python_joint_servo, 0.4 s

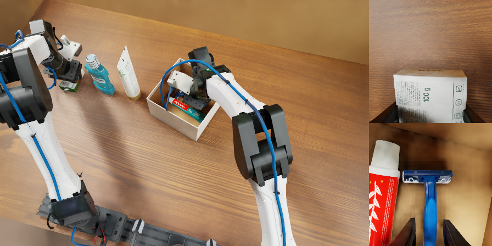R joints 35 140 110 -38 -7 -50, 449 80 20, 24 32 -92, 97 -12 21, 25. L joints 32 128 93 -38 5 30, 416 497 24, 28 8 -96, 5 -100 -7, 52. Camera -17 -22 823, 41 11 -90, 27 -96 1
right.servo_j([0.611, 2.450, 1.922, -0.657, -0.128, -0.865])
right.gripper.move(0.025)
left.servo_j([0.551, 2.240, 1.615, -0.666, 0.081, 0.529])
left.gripper.move(0.052)

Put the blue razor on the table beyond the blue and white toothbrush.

right.servo_j([0.612, 2.450, 1.919, -0.655, -0.127, -0.865])
right.gripper.move(0.022)
left.servo_j([0.551, 2.240, 1.613, -0.663, 0.081, 0.532])
left.gripper.move(0.041)
